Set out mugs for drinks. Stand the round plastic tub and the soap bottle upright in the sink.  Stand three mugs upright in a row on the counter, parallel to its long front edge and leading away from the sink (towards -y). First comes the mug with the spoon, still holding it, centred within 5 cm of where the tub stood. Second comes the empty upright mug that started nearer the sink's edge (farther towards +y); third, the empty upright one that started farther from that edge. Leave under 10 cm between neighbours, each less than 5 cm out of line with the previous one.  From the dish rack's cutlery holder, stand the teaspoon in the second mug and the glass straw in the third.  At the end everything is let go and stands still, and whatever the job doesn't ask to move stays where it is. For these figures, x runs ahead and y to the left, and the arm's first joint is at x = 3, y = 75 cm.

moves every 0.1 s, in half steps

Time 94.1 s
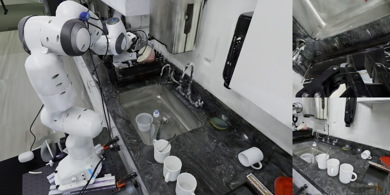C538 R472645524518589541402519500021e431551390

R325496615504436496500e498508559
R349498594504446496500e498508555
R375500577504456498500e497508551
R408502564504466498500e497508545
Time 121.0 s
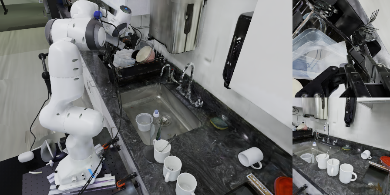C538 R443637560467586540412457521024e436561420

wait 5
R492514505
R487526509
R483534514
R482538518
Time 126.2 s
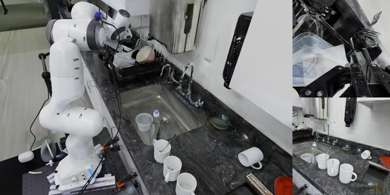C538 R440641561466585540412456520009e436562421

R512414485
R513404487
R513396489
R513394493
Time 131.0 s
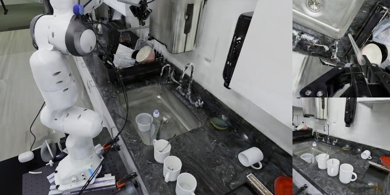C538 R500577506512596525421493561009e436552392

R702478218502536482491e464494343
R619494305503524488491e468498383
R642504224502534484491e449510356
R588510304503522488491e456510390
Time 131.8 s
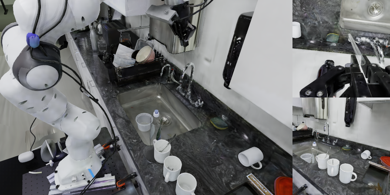C538 R541576427530594515448503585009e425555359

R526564228505524489491e407556379
R500592186507526489491e382578367
R491578260505520489491e401568396
R461598261509516489491e382588394
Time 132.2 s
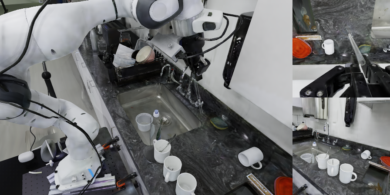C538 R544587381532594510463503593009e413562344

R440612287509514489491e377602402
R431626296507514489491e373612415
R428626330509508489491e376614428
R436602388511502487491e394606445
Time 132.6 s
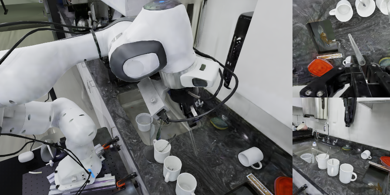C538 R534605347532594508473501596009e399574333

R454566446509498485491e420582464
R477530488505496485491e448554479
R495506511501496486491
R504494516499496488491
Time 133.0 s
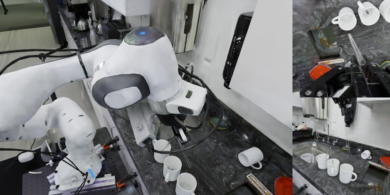C538 R529613341534593512473498596009e392582329

R507490513499496490491
R507490509499498490491
R507488509499498490491
R503490508497498492491
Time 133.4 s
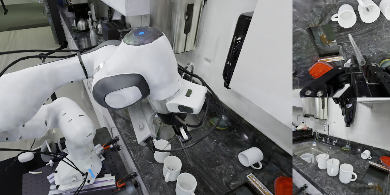C538 R531612342536593512472499596009e391583329

R498494504497498494491
R496496500
hold
hold
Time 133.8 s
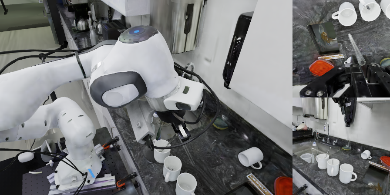C538 R530611343538592511472500596009e390583329

hold
hold
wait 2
R500528498502500498491
R496554496502500496491
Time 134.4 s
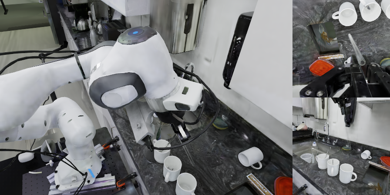C538 R530612343539592511472501596009e389584329

R491580495503500492491
R485596495505500489491
R482598498507500489491
R482598502507498489491
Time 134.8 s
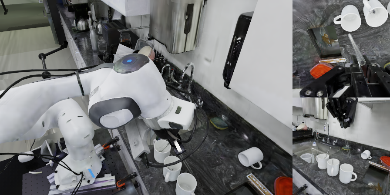C538 R529626341542590510473502596009e384588329

R484596504507498489491
R486586503507498489491
R492586505507498493491
R496588504506500495491
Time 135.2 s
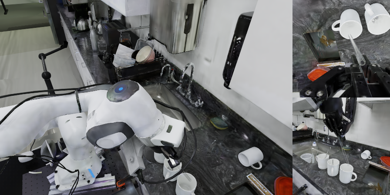C538 R528639341545588512472501596009e379594329

R498568502
R500574502
R502580498
R502564496
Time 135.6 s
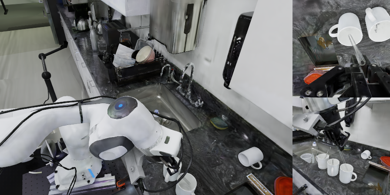C538 R528650343547587514470501595009e379596329

R499556494
R499546490
R499542488
R499544486500506504491
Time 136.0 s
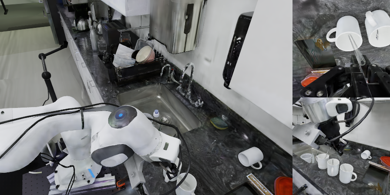C538 R528656343547587515469500595009e379596328

R499534486500506504491
R499524486500506504491
R499516486500506504491
R498512484500506504491
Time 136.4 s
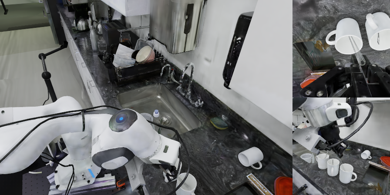C538 R528658343547587515470500595009e379596328

R499510486500506502521
R501506488500506502521
R501502492500504502521
R502500496500502502513
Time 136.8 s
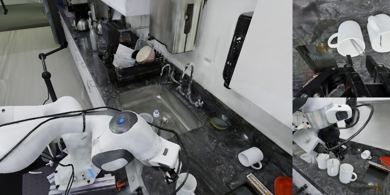C538 R528660342546588514472500596028e380595329

R502498496500500500505
R502496498
hold
hold
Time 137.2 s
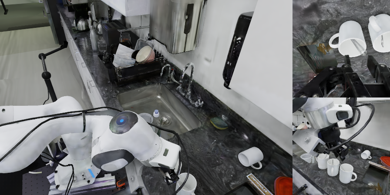C538 R528659341546588513472500596030e380594329

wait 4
R492480501
R484462498
R480428498500498500520
R474404497502498502520
R476392496502498502540
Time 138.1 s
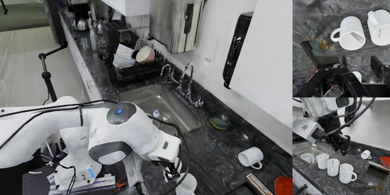C538 R527650341547588512473501596045e378595330

R478390498502498502531
R482408502502496502534e490518497
R484426504502496502526e495514494
R487456507504496502518
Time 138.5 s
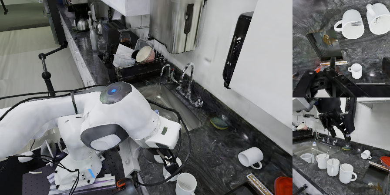C538 R526636339547587511474502597078e377596330

R489478511504494502510
R489492513504494504500
R489496513504494504500
R489496513504494504500
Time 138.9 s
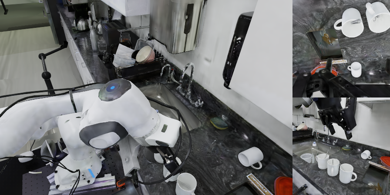C538 R526635339547587512474501596083e377597330

R489496511504496504500
R493496509
R494496505
R496498502
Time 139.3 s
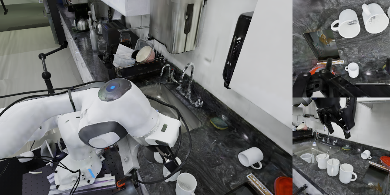C538 R525634341546588514472499596083e377597329

hold
hold
hold
hold
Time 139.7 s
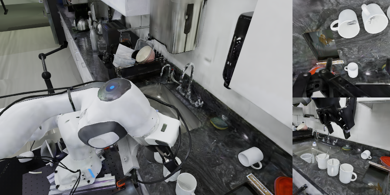C538 R525634341546588514472499596083e377598329

hold
hold
hold
hold
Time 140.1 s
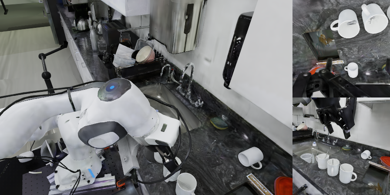C538 R525634341546588514472499596083e377598329

hold
hold
hold
hold
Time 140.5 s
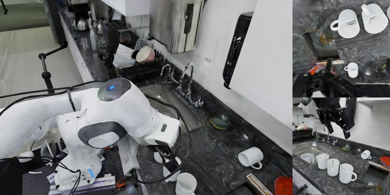C538 R525634341546588514472499596083e377598329

done
